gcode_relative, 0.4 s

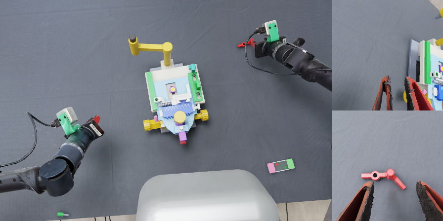R 648 -347 76, 70 14 -70, 19 -98 -1, 44. L 386 236 197, 71 -25 -66, 18 -84 51, 19. Camera 169 47 1035, 26 -3 -97, -10 -99 0

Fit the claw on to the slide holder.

T1 G91 G1 X23.7 Y8.2 Z-34.8 A0.9 B-0.5 C2.3 S45.3
T2 G91 G1 X0.0 Y0.0 Z0.0 A0.0 B0.0 C0.0 S17.7
